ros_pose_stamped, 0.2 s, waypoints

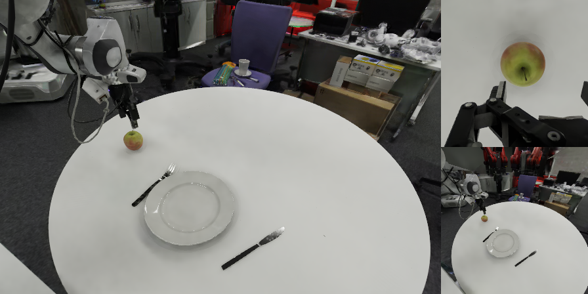R 624 192 99, 0 0 -100, 28 96 0, 88. Camera 164 -444 584, 68 37 -64, 50 -87 2
pose: {position: {x: 0.6242, y: 0.1921, z: 0.0989}, orientation: {x: 0.142, y: 0.990, z: 0.000, w: 0.001}}
gripper: {position: 0.0876}

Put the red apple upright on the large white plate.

pose: {position: {x: 0.6237, y: 0.1907, z: 0.0978}, orientation: {x: 0.142, y: 0.990, z: 0.000, w: 0.002}}
